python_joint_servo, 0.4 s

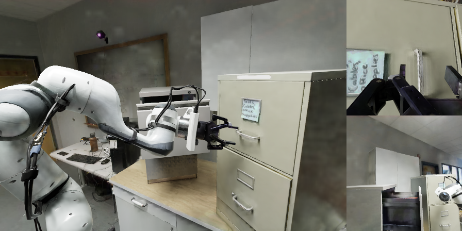R joints -18 -23 -12 -138 -112 138 24, 455 -395 541, 38 -91 -15, -14 10 -98, 60. Camera -197 -536 781, 82 52 -23, 53 -85 -5
arm.servo_j([-0.317, -0.394, -0.210, -2.405, -1.955, 2.400, 0.416])
arm.gripper.move(0.060)

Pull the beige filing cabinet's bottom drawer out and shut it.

arm.servo_j([-0.319, -0.429, -0.202, -2.446, -1.968, 2.388, 0.419])
